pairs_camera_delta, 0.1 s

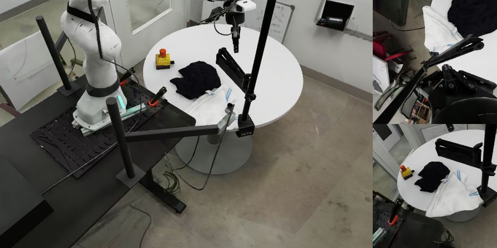R 215 -319 1229, 13 83 54, 18 -55 81, 0. Camera 1054, 0 -64 -77

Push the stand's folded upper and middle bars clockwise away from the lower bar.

position x=+42 y=+29 z=-17 rotation rx=-0.6 ry=-0.7 rz=-2.7
